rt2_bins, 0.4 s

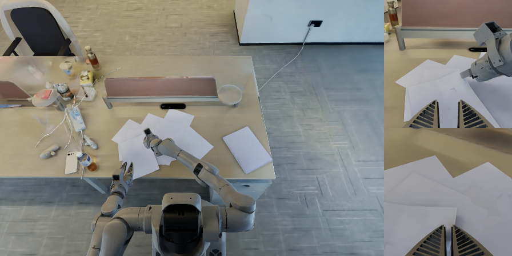R 613 291 52, 59 38 -71, 55 -84 0, 8. L 353 344 191, 88 2 -47, 2 -100 0, 26. Camera -143 -42 1385, 53 1 -85, 1 -100 -1

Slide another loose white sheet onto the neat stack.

0 130 70 156 128 128 130 255 128 128 128 128 128 128 197
